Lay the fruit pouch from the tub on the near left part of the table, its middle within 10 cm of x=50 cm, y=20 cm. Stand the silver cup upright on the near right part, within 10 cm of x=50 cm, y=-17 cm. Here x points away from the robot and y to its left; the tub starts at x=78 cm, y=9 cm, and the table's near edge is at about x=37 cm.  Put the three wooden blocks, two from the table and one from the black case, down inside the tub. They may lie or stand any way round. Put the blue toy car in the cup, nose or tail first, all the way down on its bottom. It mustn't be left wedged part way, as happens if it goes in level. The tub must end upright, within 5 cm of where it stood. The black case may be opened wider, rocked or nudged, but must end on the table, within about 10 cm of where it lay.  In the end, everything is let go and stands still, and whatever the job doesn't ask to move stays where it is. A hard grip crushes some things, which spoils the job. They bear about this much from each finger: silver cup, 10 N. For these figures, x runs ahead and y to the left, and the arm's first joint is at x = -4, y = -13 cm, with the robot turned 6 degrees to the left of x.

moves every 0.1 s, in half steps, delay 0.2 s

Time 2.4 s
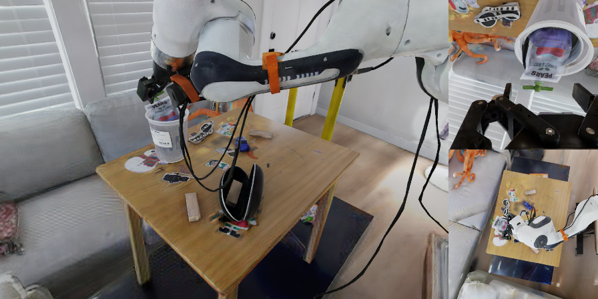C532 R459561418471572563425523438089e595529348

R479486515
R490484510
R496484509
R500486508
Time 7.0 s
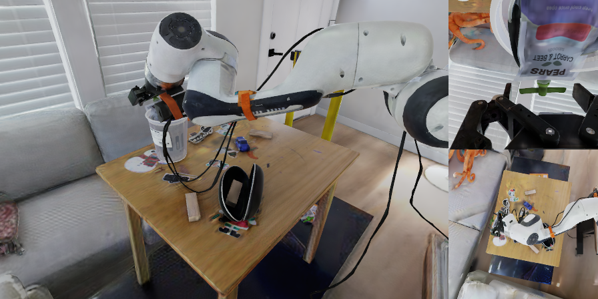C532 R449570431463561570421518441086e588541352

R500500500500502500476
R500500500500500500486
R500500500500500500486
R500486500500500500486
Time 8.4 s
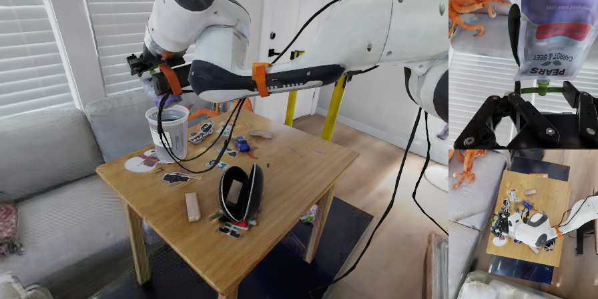C532 R452546422456555571419511442065e596528347

R589484332469488472490
R587496332467486473490
R585506335467486473490
R581512342467486473490
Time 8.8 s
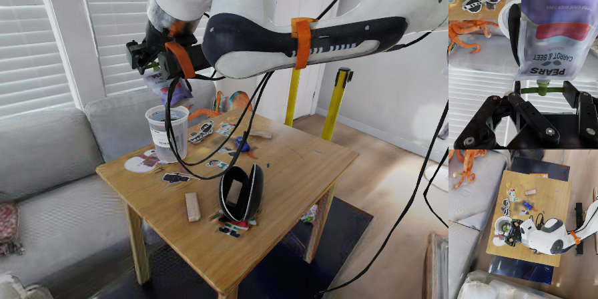C532 R463540397460570559423509437065e606516340

R578516347467484475490
R568534359470484478490
R563550371473486482490
R555582391476488485490
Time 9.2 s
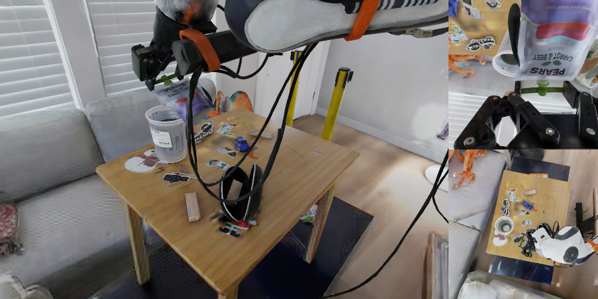C532 R473543373467583544427508432065e613509334

R548608407478488486490
R542632423481490490490
R532644433482490494490
R529650438483492496490
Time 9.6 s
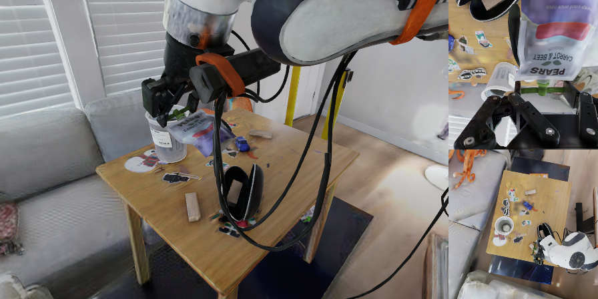C532 R480557357474590534431507428065e618506331

R527650438483494498490
R526646436482496500490
R524644435482496500490
R518624447484498502490
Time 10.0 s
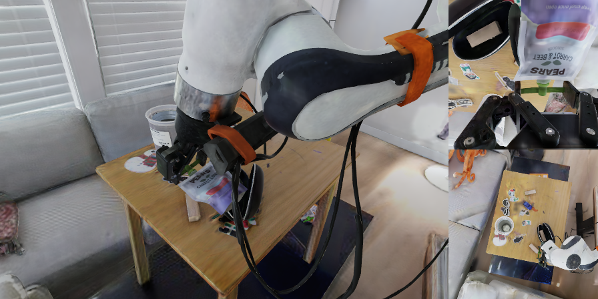C532 R485582347478594527435506425065e619505330

R509606459486498503490
R496582474489500507490
R486566485491500506490
R480546494495500507490
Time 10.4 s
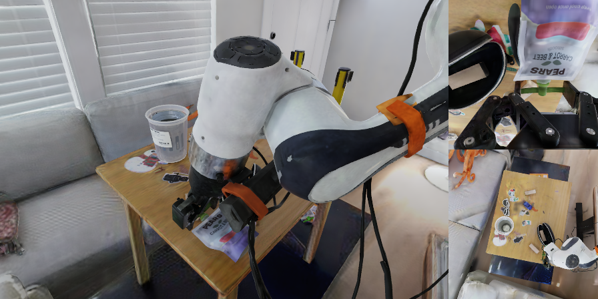C532 R490601341480595522436504423065e618506331

R475532500497500507490
R474514502498500509490
R473504500498500509490
R475500500497500507490
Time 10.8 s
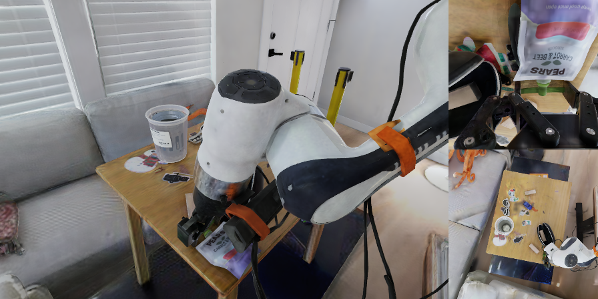C532 R491608340480596521436503423065e617506331

R475500500497500507490
R476498501497500507516
R476498501497500507516
R480500501497500505516
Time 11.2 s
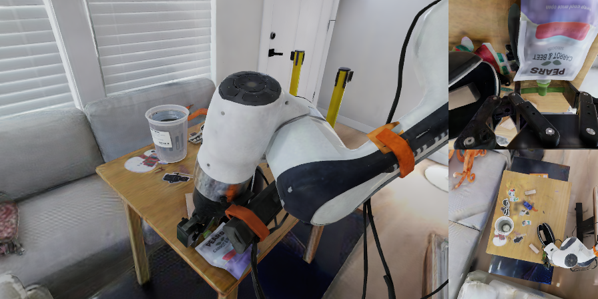C532 R490608340479596521436503423065e617507331

R484500500499500504507
R487498499
R491498498
R494498499
